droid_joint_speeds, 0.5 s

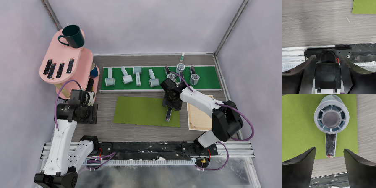R joints 35 88 61 -52 13 51, 237 -151 89, 28 -8 -96, -29 -96 -1, 55. L joints -4 46 58 -81 0 -2, 116 298 185, 34 -2 -94, -5 -100 0, 46. Camera -166 16 966, 49 2 -87, 0 -100 -2

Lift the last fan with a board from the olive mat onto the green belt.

[0.00, 0.00, 0.00, 0.01, 0.01, 0.00, 0.37, 0.00, 0.00, 0.00, 0.00, 0.00, 0.00, 0.48]
